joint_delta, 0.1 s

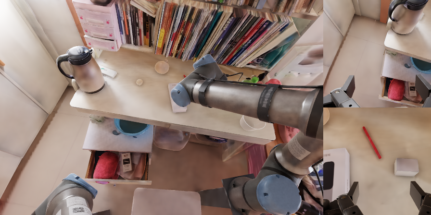R joints -54 -106 -110 -205 -65 218, 519 -305 94, 61 -8 -79, -15 -99 -2, 75. L joints -44 -54 -111 -85 70 40, 376 447 416, 47 -2 -88, 1 -100 2, 88. Camera 57 42 770, 49 -15 -86, -17 -98 7

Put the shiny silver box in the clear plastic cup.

R375417654328374443497
